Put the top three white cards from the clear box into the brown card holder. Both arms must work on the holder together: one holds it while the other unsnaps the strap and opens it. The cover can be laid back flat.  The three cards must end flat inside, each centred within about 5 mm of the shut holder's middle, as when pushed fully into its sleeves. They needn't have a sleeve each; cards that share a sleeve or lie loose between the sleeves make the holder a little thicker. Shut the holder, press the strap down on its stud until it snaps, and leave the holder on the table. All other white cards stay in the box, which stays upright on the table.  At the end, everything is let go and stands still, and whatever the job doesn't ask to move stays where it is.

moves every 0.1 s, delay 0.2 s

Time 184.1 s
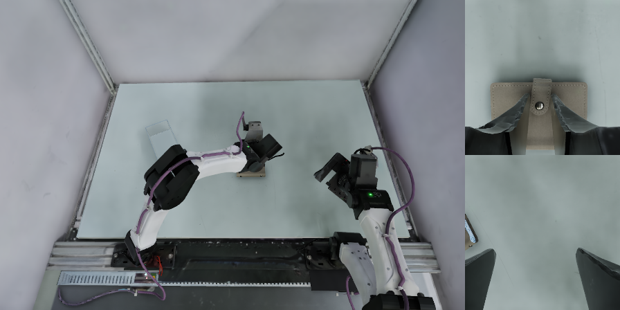C559 R573709351498575566577543453083 L513725383497573568600501504020

L496508497498499502481
L496508497
L496508497
L496508497
L496508497
L496508497
L496508497
L496508497
L496508497
L496508497
L496508497
L496508497
L496508497
L496508497
R485501504499491504490 L491505487
R470503508497482509490 L487503477
R457504512496474513482 L482503469498498502490
R449501517498469515488 L478503463497497503490
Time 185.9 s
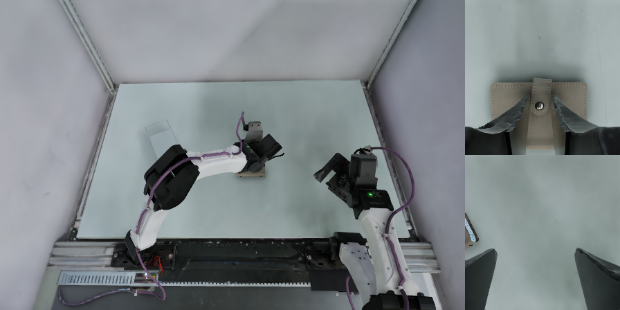C559 R571710351494576564577544455074 L513725383498572569600499504020

R446493521502467516481 L477504456495498505490
R445485525506467517489 L478503453494498505490
R445482527508466518482 L478503454494497505490
R444482526507466519489 L478503454494497505490
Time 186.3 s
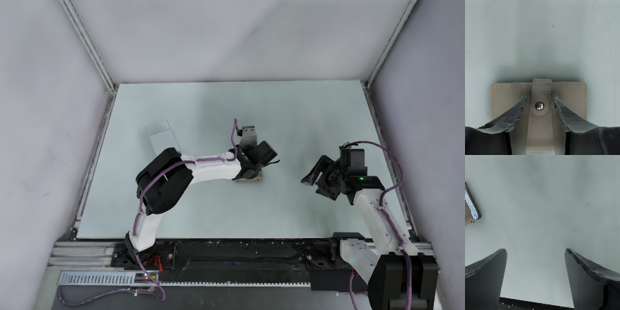C559 R557716353466580549580552470053 L508725377496571571600497508020

R444484524507466519482 L478503456494497505490
R444483524507466520489 L479502457494497505490
R444485521507466520482 L480502458493497505490
R444486519506466521488 L480502460493497505490
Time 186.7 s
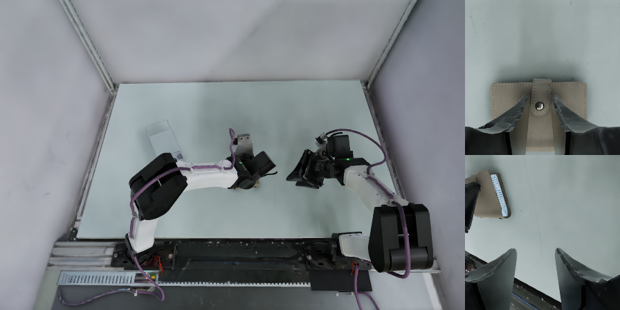C559 R541717359438573529574567493031 L504725369493570571599496513020

R445491513505466521481 L481503463493497505490
R446494508504466521489 L482502465493498505490
R445502501504471519482 L484502470493499506490
R443508496504476517489 L486502474493500506490
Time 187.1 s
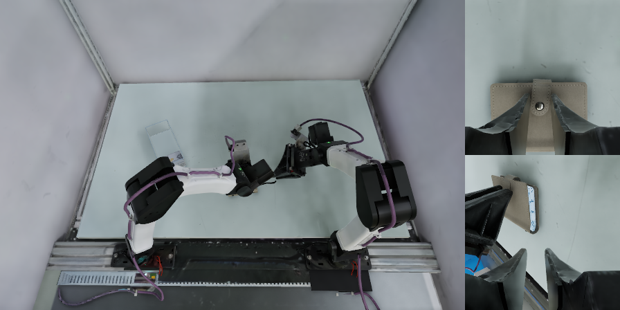C559 R528719363423563509563577510011 L502725364490570571598496517019

R458503495504484513495 L488502477493501505490
R474494501505491510500 L488502478493502505490
R487486508506497508500 L489502478493502506490
R492485509505498507500 L489502478493502506490
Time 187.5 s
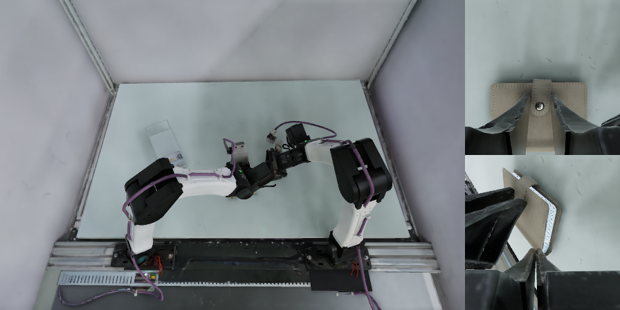C559 R515725359417555493553583520000 L502725363489570571598496519019

R493486507504498506500 L489502480493502506490
R495487506503499505500 L490502484494502505490
R495488505502499504500 L492502489495502504490
R497491504502499503500 L493502494496502503490
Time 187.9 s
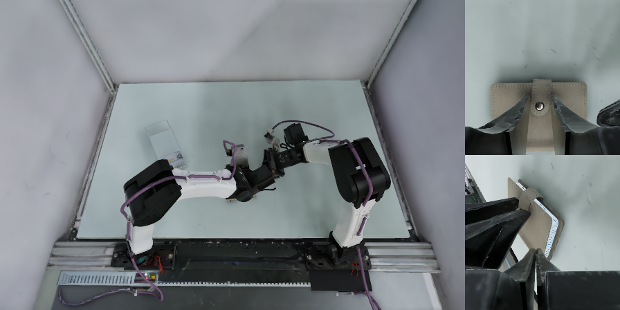C559 R514723361415552494549584523000 L500725359488572569598498519019

R498494502 L495502497497501503490
R499497501 L496502499498501503490
L497502500
L497502500
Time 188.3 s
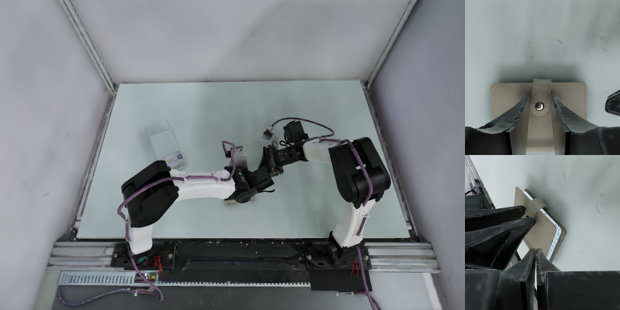C559 R513721361414550494547585525000 L499725358488573567598499518019

L497502500
L497502500
L498502500
L498502501
L498502501
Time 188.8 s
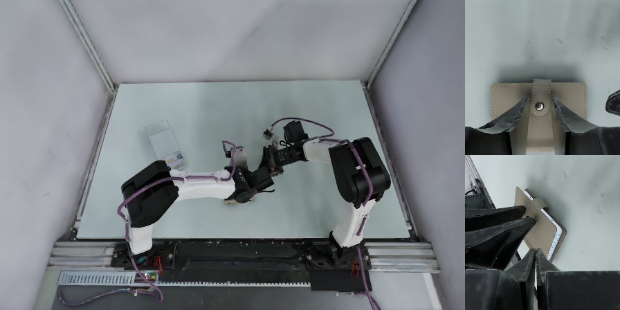C559 R513721361414550494547585525000 L499725358488573567598500518019

L498502501
L499502502
L499502502
R494502497 L499502502
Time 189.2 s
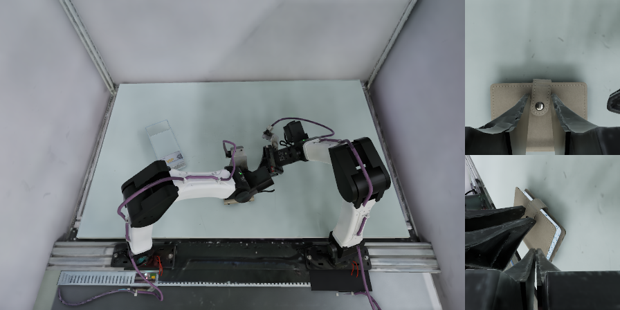C559 R513721361414550494547585525000 L499725357488574566598501517019

R488505495
R483508493
R479512489
R487517489498501497500
R495520493498502496500
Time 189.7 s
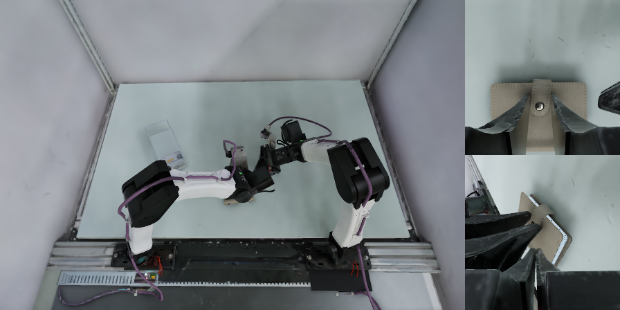C559 R509721361413548494545585527000 L499725357487574566598501517019

R501522496498503495500
R504526495497503495500
R505528493496503494500
R505529492495502494500
